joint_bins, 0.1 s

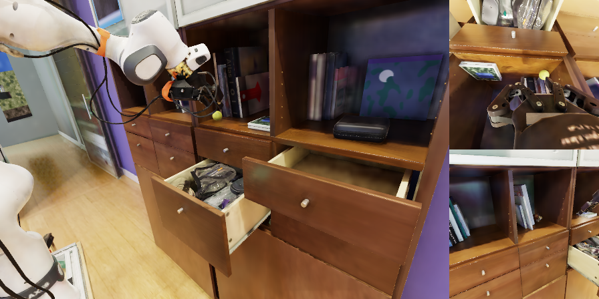R joints -16 -16 19 -130 25 153 -28, 615 51 429, 63 16 -76, -24 97 0, 59. Camera 175 -597 571, 54 75 -37, 79 -61 -9

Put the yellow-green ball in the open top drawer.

132 130 124 129 135 127 117 170
